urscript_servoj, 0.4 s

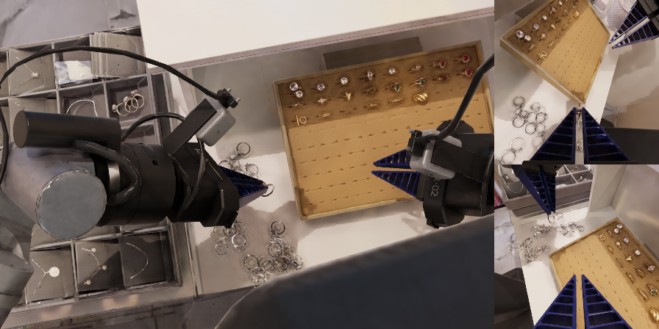R joints -4 -93 45 -132 -72 6 -116, 262 -183 131, 40 65 -64, 87 -49 5, 10. L joints -29 35 -34 -104 79 66 110, 286 -34 116, -7 -78 -62, -84 -29 46, 10. Camera 144 24 875, 22 -7 -97, -28 -96 0
servoj([-0.0752, -1.6213, 0.7919, -2.3043, -1.2543, 0.0962, -2.0177]) # right
rq_move(231) # right
servoj([-0.5057, 0.6088, -0.5927, -1.8100, 1.3769, 1.1538, 1.9192]) # left
rq_move(230) # left

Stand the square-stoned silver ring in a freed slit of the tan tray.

servoj([-0.1132, -1.7153, 0.7911, -2.2542, -1.9657, 0.1528, -2.6331]) # right
rq_move(233) # right
servoj([-0.5905, 0.5679, -0.6765, -1.8341, 1.2210, 1.1488, 1.9484]) # left
rq_move(255) # left
